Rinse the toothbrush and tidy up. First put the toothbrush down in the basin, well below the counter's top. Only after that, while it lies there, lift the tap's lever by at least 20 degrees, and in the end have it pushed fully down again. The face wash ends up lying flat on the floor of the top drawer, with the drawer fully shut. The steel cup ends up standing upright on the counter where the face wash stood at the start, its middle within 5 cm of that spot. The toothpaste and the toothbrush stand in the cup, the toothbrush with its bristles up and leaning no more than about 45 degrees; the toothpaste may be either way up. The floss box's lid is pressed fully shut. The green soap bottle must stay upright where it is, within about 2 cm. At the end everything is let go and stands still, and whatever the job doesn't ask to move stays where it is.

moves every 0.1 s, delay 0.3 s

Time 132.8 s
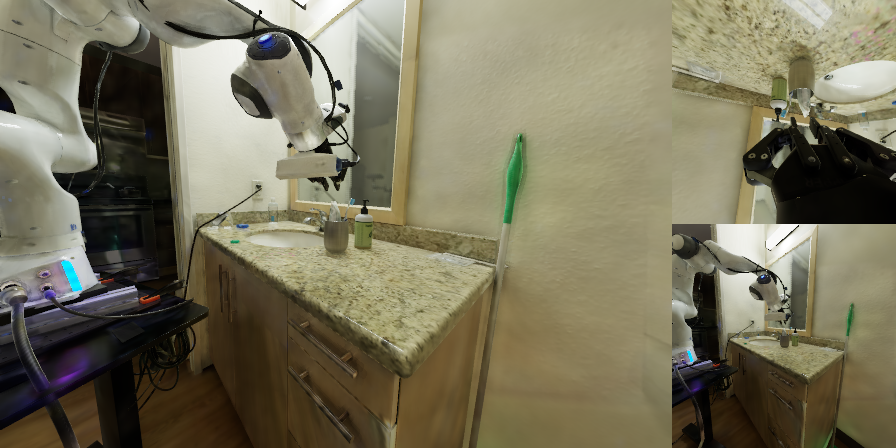C508 R499498410529559576405505532030e373408375

hold
hold
hold
hold
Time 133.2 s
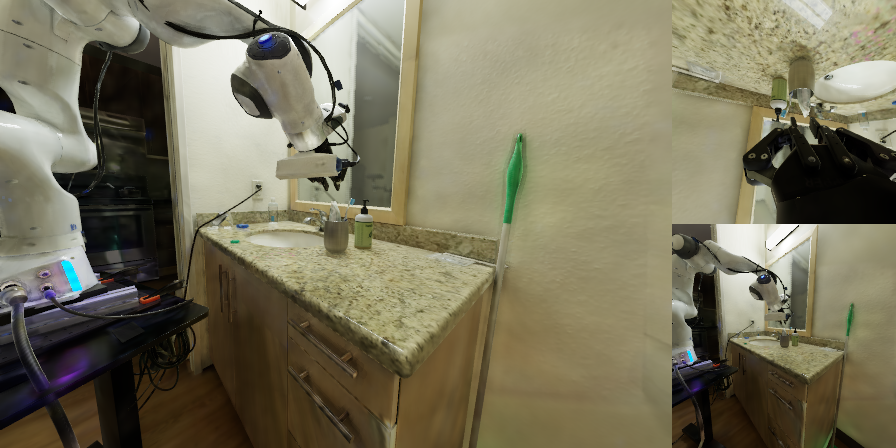C508 R499498410529559576405505532030e373408375

hold
hold
hold
hold
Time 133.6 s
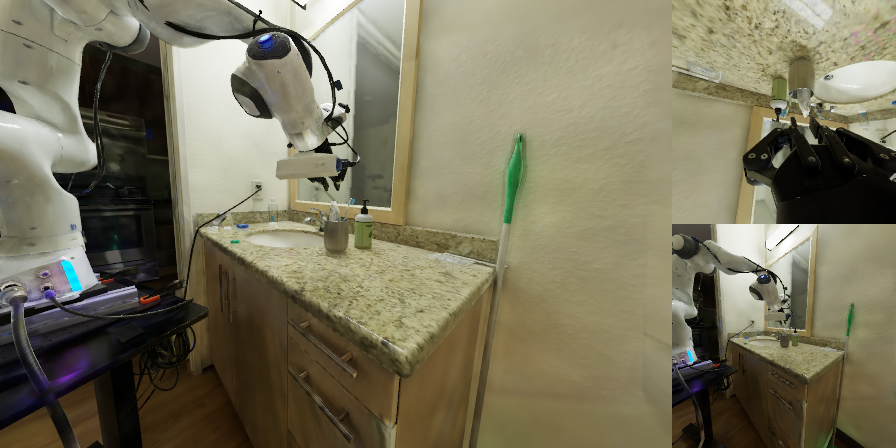C508 R499498410529559576405505532030e373408375

done
